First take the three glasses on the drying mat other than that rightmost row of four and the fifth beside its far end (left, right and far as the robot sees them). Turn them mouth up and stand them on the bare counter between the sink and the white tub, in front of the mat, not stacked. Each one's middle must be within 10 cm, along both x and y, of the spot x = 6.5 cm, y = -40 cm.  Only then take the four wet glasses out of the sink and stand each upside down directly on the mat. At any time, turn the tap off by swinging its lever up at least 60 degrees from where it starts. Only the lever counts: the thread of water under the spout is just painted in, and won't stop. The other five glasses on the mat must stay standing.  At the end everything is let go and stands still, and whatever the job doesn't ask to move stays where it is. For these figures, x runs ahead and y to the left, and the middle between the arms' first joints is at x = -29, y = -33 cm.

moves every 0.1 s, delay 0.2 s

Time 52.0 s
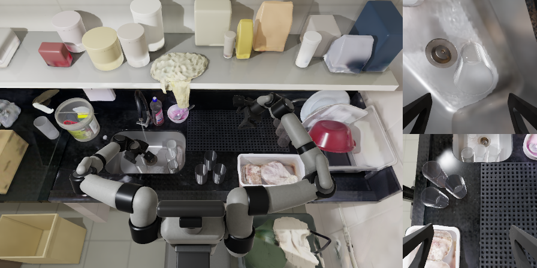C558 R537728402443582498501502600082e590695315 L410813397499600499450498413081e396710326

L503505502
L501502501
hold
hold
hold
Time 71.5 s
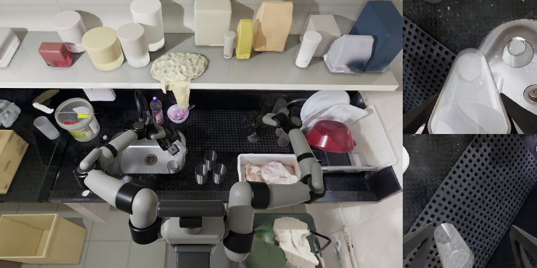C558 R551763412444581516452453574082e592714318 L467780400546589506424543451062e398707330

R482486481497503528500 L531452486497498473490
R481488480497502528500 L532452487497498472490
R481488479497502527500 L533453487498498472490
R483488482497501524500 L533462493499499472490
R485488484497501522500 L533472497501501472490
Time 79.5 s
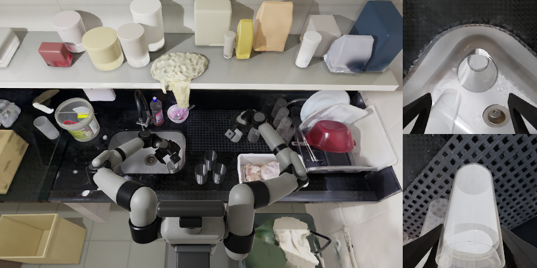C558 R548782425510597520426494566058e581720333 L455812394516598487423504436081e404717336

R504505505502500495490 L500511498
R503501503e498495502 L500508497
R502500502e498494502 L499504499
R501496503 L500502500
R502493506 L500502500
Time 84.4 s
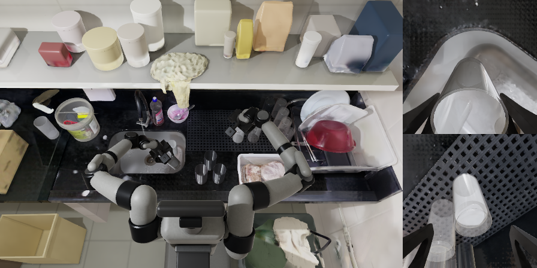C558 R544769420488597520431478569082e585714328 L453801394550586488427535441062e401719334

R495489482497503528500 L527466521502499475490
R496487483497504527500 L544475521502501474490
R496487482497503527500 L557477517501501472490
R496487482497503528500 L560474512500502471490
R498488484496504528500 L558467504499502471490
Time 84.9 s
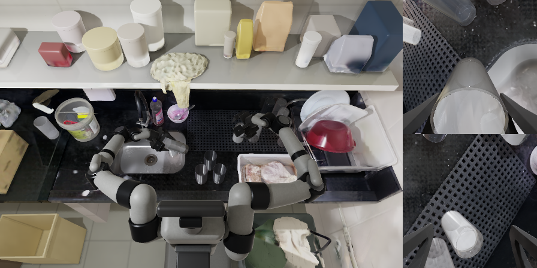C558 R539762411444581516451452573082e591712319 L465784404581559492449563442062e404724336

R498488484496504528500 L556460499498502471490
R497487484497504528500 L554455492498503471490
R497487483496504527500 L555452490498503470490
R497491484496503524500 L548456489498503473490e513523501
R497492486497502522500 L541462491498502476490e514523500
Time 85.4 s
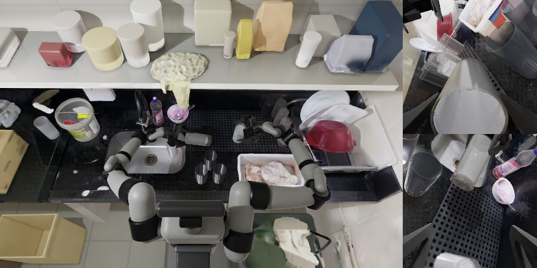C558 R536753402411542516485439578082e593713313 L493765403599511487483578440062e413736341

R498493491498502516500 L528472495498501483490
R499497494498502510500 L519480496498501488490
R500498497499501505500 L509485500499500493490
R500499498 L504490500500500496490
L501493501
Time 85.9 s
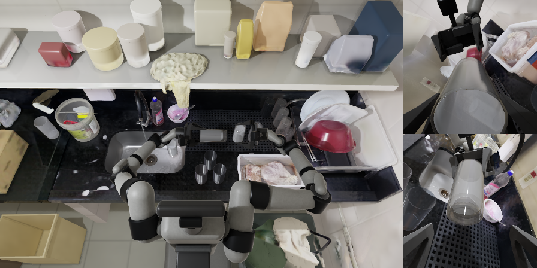C558 R536751399405525518499440580082e594715311 L503757400599492485497579438062e417742341

L501493501
L501493501
L501493501
L501494501
L501495500
L501497500
hold
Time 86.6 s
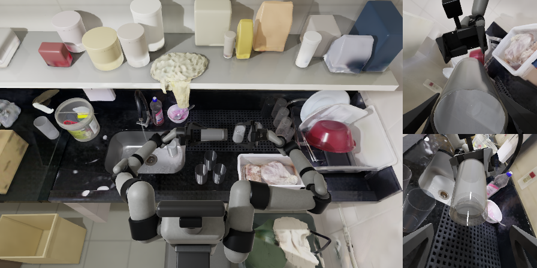C558 R536751399405524518500440580082e594715311 L504756400598490485498579438062e418742341

hold
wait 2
R495502501
R490504502
R479508504
R471512505
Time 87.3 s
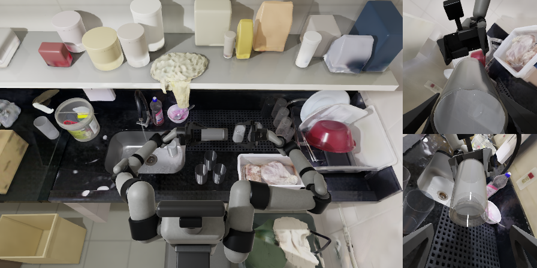C558 R534751399404523519501440580082e594717312 L504755400598490485499579438062e418742341

R466511506
R467509507
R475507505
R483504504
R493502504
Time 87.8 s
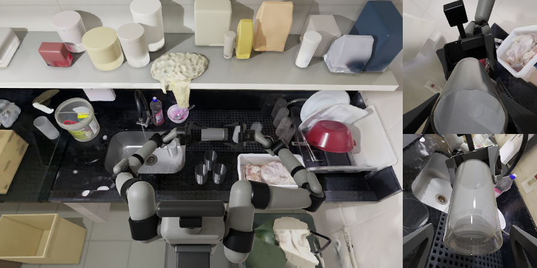C558 R520756401404522518501441580082e592721314 L504755400598490485499579439062e418742341

R497501502
hold
hold
R500501502
R500501502
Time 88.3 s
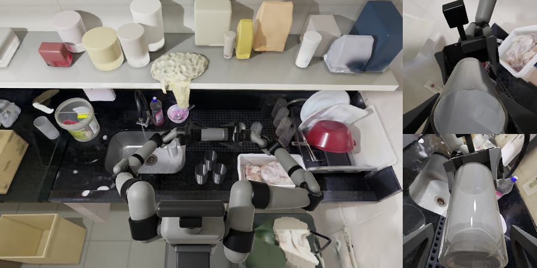C558 R519757401404522518501441580082e592722315 L504755400598490485499579439062e418742341

hold
hold
hold
R500500500500500500460
R501500500500500500460
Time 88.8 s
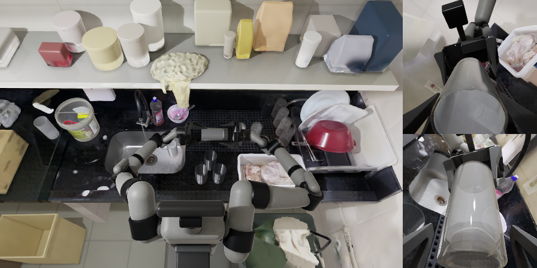C558 R519757402404523518501440580075e592722315 L504755400598490485499579439062e418742341

R501500500500500500460
R500500500500500500460
R500500500500500500460
R500501500500500500460
hold
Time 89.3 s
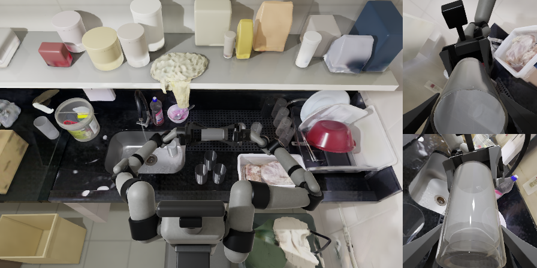C558 R519757402404523518501440580057e592722316 L504755400598490485499579439062e418742341

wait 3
L500500500500499500516
L500499500500499500516
L499500500499500500515
L500504499
L500504498
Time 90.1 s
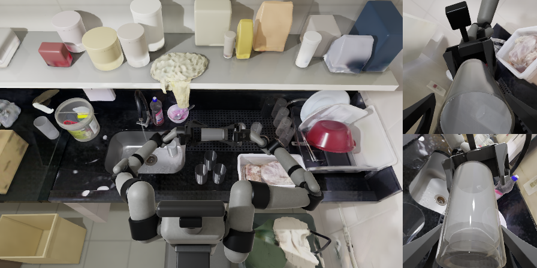C558 R518757402404524518500440580057e592722316 L504754400598488485500579439076e418742341

L500504499
L500503499
R502499500 L493503500501500501500
R502499500 L487504500502500502500
R505500500500500498490 L475510502504499507500
R507500501501500496490 L466515504505498511500
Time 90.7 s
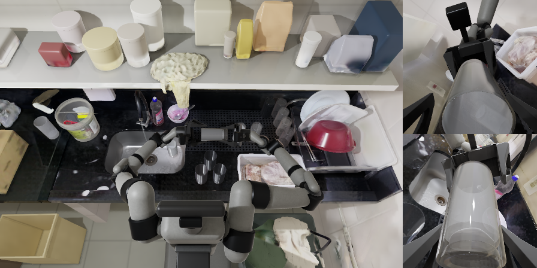C558 R518757401404523518500440580057e592722316 L503755400598490485499580439076e416741341

R510502505501499490490 L459526504507497517500
R510503509502498485490 L459536501508496522500
R510505515504498479490 L463543499508495525500e473494482
R507507518505498476490 L466544499508494526500e473495479
R503507519504497475490 L469547497507494526500
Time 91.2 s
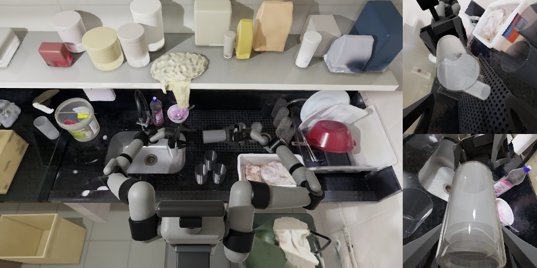C558 R523762404413546515483442579057e591719317 L484770402596526492474583450076e407736336

R502507519504497475490 L467549496507493527500
R502507519505497474490 L470543500507494527500
R502508519504497474490 L472537504507495527500
R501509518504497474490 L478530508507496527500
R499508518504496475490 L482525511507498527500
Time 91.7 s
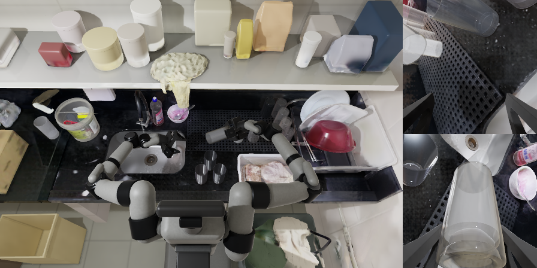C558 R526769412439577515457451576057e588716323 L471790402577563506446571455076e399733330

R501509518504497474490 L484520515507498528500
R501508519504497474490 L485518517507498528500
R502507520504497474490 L487517515506499528500
R502508520504497475490 L488517517506498527500
R501509519504497475490 L490516517507498527500
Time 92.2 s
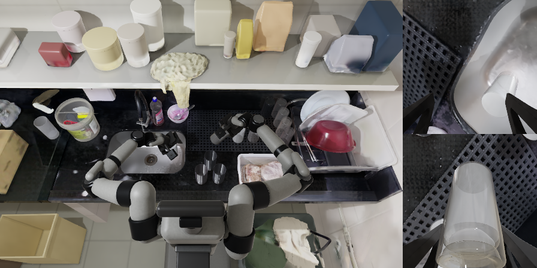C558 R527777420483597517432476569057e580717333 L460803410533592519417538459076e399730331

R501510518503498476490 L491516516507499527500
R500510515503498480490 L492517515506499524500
R499509513503498485490 L493517515505499521500
R500507509502500491490 L491518513503498516500
R502505506501501495490 L495518509502499511500
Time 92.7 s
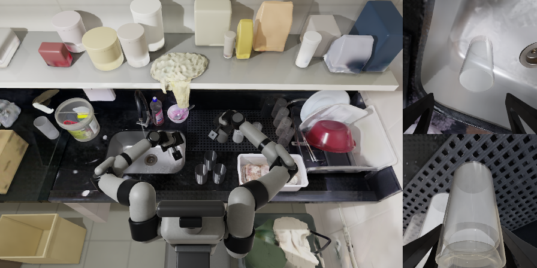C558 R528784426515597521425498566057e572718340 L455811418493595530409506459076e405732336

R502501504e495493503 L498513506501500505500
R502499502e497491502 L499511502
R501495504 L499507500
R499492505 L500504500
R499494504 L502502500
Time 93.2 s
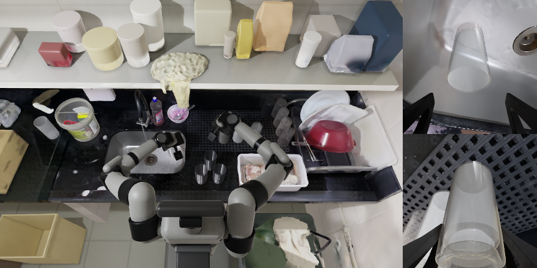C558 R529786426520596520425502566057e569718342 L454816421486594531409500458076e409734339

R499495504 L501502500
R500496503
R500497502
R500499501 L501501499
hold
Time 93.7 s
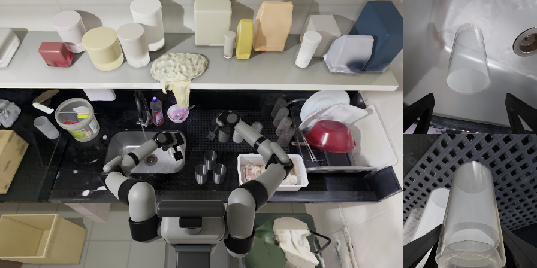C558 R528785427519596521425501566057e569717342 L454816421486594531409500458076e410735339

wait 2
R501501501 L501504501
R500502500 L501507501
R500505500 L499515503
R499508500 L498521506
R499511499 L497525508
R500512498 L498525508
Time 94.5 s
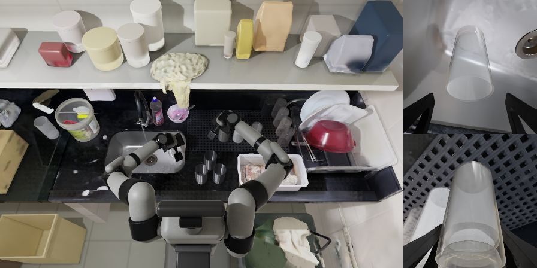C558 R528786428519596522425500566057e569717342 L453821422486594532409500459076e412737340

R500509498 L499522507
R500508498 L499519506
R500506498e498497501 L500514505
R500505498e498496501 L500509504
R500503499 L501504502
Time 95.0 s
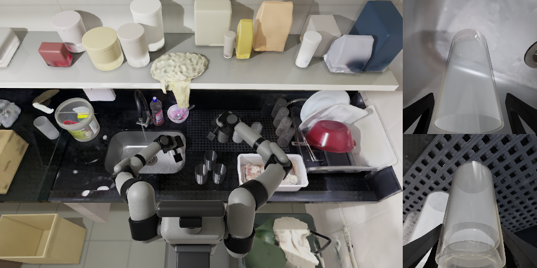C558 R529789428519596522425500566057e568718343 L452832425486594531409500459076e418742342

hold
hold
hold
hold
hold
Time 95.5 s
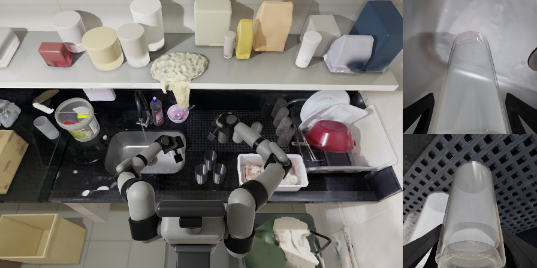C558 R528789428519596522425500566057e568718343 L452833426486594531409500459076e420743342

hold
R500501499500500500526 L499499501500499500460
R500500499500500500526 L499499501500499500460
R500500500500500500524 L500500500500500500460
R501501499500500500506 L500500500500500500460
L500500500500500500460
L500500500500500500460
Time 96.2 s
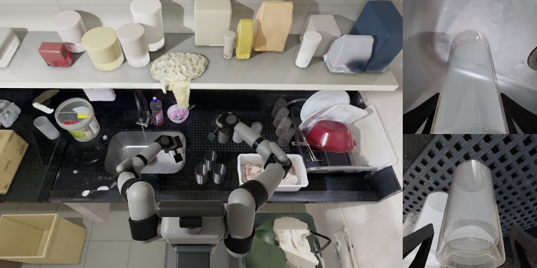C558 R528789428519596522425500566082e568717343 L452833426486594531409501459062e420743342

hold
R499494498 L500494499500500498490
R498488497 L500488497501500495490
R495476493499500502500 L499475495502500490490
R496468490499500504500 L497464496503500486490
R499466487499501510500 L494451495504499482490
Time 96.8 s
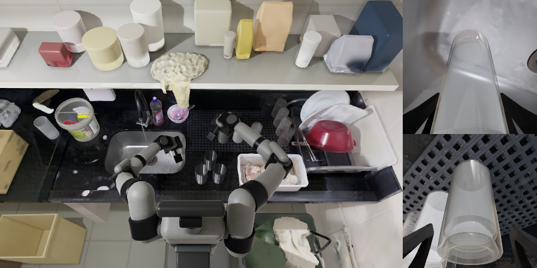C558 R527784426516596521425498566082e571715340 L454828423496595531409510459062e413740339

R503467486499502515500 L493442495504499479490
R508476485498503521500 L493438495505499478490
R509483483497503525500 L494439494505500478490
R510487482497503527500 L506443490503500477490
R510492479496502527500 L515446488502500476490
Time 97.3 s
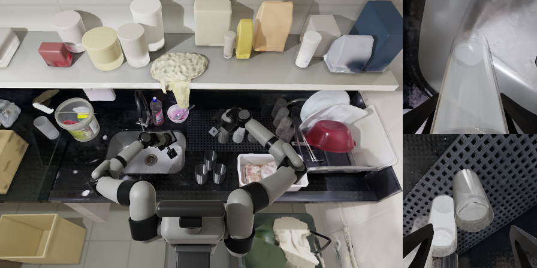C558 R527769421488597521431477569082e579709333 L453805420527589536419541459062e400730331

R509491479496502527500 L528449487502501475490
R508487481496502527500 L538452486502501474490
R508486481496502528500 L545456484500501473490
R508487482497503528500 L548458482500501473490
R512490483496504527500 L549458484500501473490
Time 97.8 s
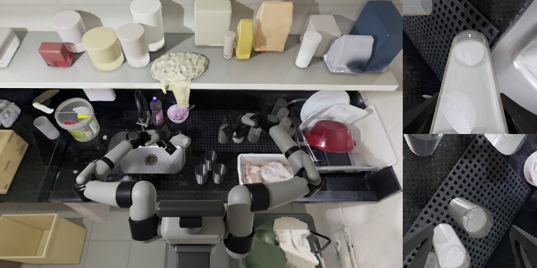C558 R529762411443581516451452573082e588708322 L467782413562569537444572460062e393724324

R512489482496503527500 L549458484500501473490
R511487483497503527500 L551460486499502473490
R510487483497504527500 L556461485499503472490
R509489485497503525500 L553467487499503475490
R509491486497502522500 L547471488498503478490
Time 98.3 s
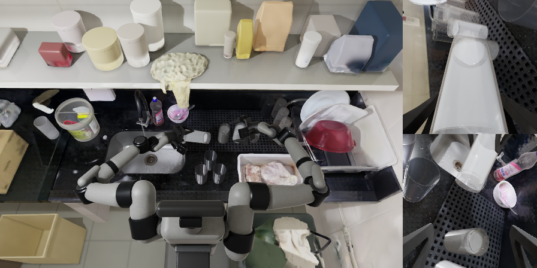C558 R533754403413546516483439578082e592710315 L491764405587536534479589459062e394729324

R506496489497501515500 L533480492498503484490e512515509
R504499491498501509500 L524484494499502488490
R502500495499500504500 L512489498500501494490
R501501497 L505491500501500497490
R500501498 L501494500
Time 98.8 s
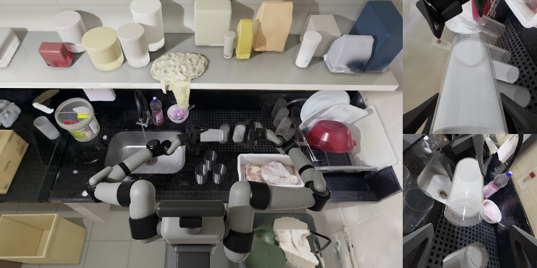C558 R535751399405524518500440580082e593713313 L506757401594516530498590457062e399737327

R500501498 L501495500
R500501498 L500496501
R500501498 L500496501
R500501498 L501496500
L501497500
L500497500
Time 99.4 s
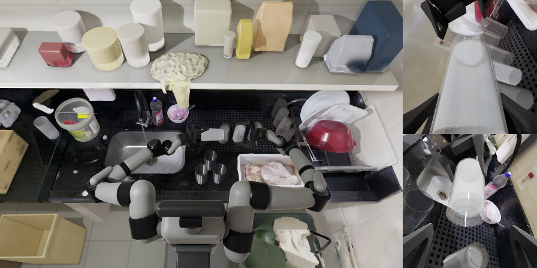C558 R535751399405524518500440580082e593713313 L506756401594515531499591458062e399737327

L500498500
L500498500
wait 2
R495501500
R490503501
R479505503
R469506504
R464506504
R466505506
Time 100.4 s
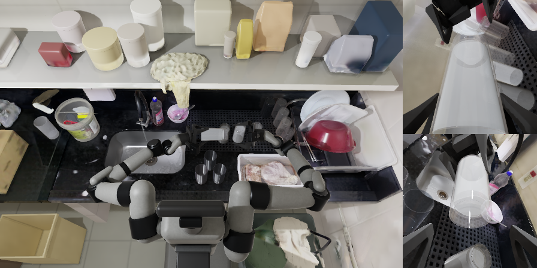C558 R530754399405524518501441581082e593715314 L506756401594515531500591458062e399737327

R475501506
R481499504
R490499503
R495499502
R496498501
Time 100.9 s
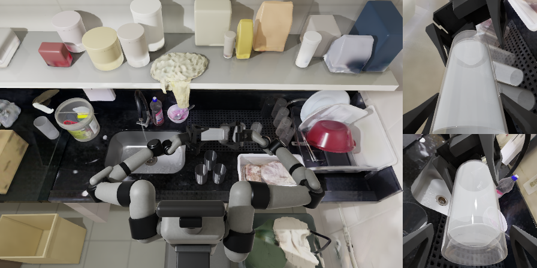C558 R520757401404523518501441581082e591718316 L506756401594515531500591458062e399737327

R497498501
R497498501
R498498501
R499498500
R499499500
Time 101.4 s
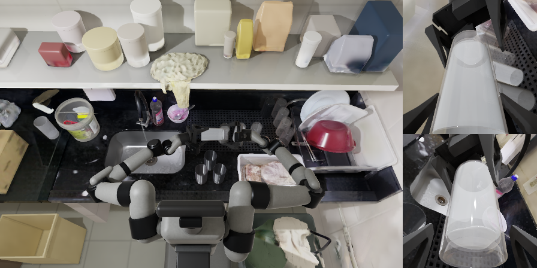C558 R519756401405524518501441580082e591718317 L506756401594515531500591458062e399737327

hold
hold
hold
R500500500500500500460
R500500500500500500460
R500500500500500500460
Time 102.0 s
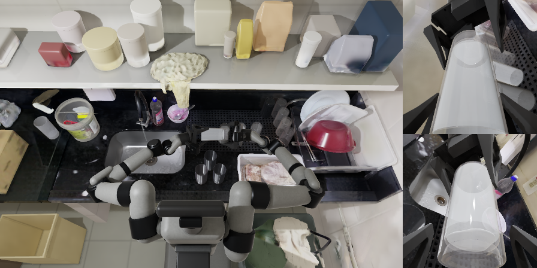C558 R519756401404523518501440580064e591718317 L506756401594515531500591458062e399737327

R500500500500500500460
R500500500500500500460
R500500500500500500460
hold
hold
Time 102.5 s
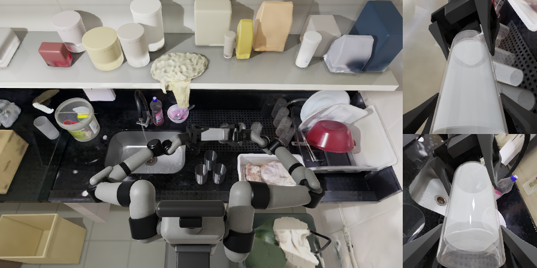C558 R519756401404523518501440580058e591718317 L506756401594515531500591458062e399737327

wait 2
L500500500500500500514
L500500500500500500514
L500500500500500500513
L501503500
L501503499
L500504499
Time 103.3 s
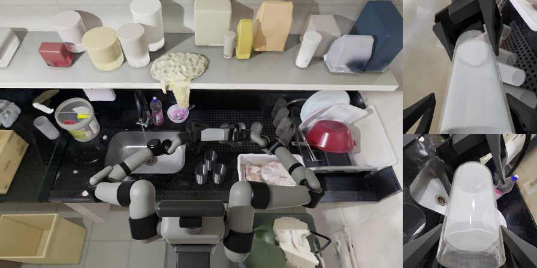C558 R519756401405524518501441580058e591718317 L506755402594514531500591458073e398736327

L500503499
R501500500 L494502498
R502500499 L488501496
R504501500500500498490 L475501494499499501500
R506501501501499496490 L464500495500497501500
R505503505502499490490 L451508501500493504500
R504505508502498485490 L444514506500490506500
R500507514503498479490 L442522514500487508500
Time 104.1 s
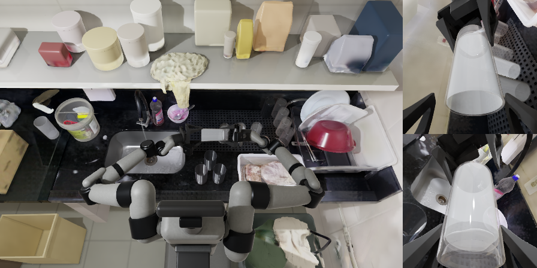C558 R520759401407532517494441580058e591717318 L491756401592517536499591458074e392730321

R496508517504497476490 L443528519499485509500
R490509518504496474490 L443533523499483510500
R486508516504496474490 L440535525500482511500
R486509516504496474490 L440534525501482511500
R487509516504496474490 L441532525501482510500
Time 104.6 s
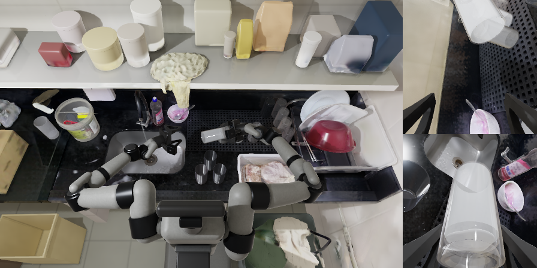C558 R519765409426565516469445578058e588713322 L467767410578528556498590457074e388724315

R487510517503496474490 L442533524500483510500
R486509517503496475490 L442532523500483511500
R486509518503496475490 L442532523500482511500
R489510519504497474490 L444531523500483510500
R491510519504497473490 L446532524500483509500
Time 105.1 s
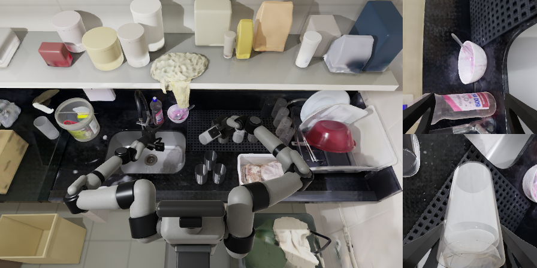C558 R513774417465592516440465572058e578712334 L435784423548541578494590456074e388726314

R489509519503497474490 L446531524501483510500
R489510519503497475490 L453528520500486509500
R489511518503497475490 L460525517500488507500
R491511515503498480490 L472518512500491505500
R492511512502499484490 L482515507499494504500
